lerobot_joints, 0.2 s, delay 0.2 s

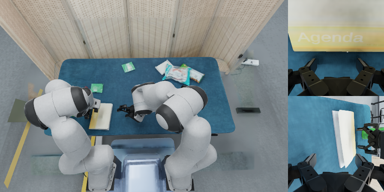R joints 21 19 17 -141 114 144 75, 348 135 71, 5 78 -62, 17 61 78, 80. L joints 12 15 11 -153 49 169 22, 378 397 14, 1 21 -98, -100 4 0, 80. Camera -106 -22 1211, 46 0 -89, 0 -100 0
{"right_j1.pos": 20.8, "right_j2.pos": 18.5, "right_j3.pos": 17.3, "right_j4.pos": -141.3, "right_j5.pos": 113.6, "right_j6.pos": 144.4, "right_j7.pos": 74.5, "right_grip.pos": 94, "left_j1.pos": 11.6, "left_j2.pos": 15.5, "left_j3.pos": 11.4, "left_j4.pos": -152.6, "left_j5.pos": 48.9, "left_j6.pos": 169.3, "left_j7.pos": 22.1, "left_grip.pos": 94}

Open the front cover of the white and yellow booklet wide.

{"right_j1.pos": 20.7, "right_j2.pos": 18.5, "right_j3.pos": 17.3, "right_j4.pos": -141.3, "right_j5.pos": 113.6, "right_j6.pos": 144.4, "right_j7.pos": 74.5, "right_grip.pos": 94, "left_j1.pos": 10.4, "left_j2.pos": 18.0, "left_j3.pos": 13.0, "left_j4.pos": -151.6, "left_j5.pos": 51.2, "left_j6.pos": 171.0, "left_j7.pos": 19.8, "left_grip.pos": 94}
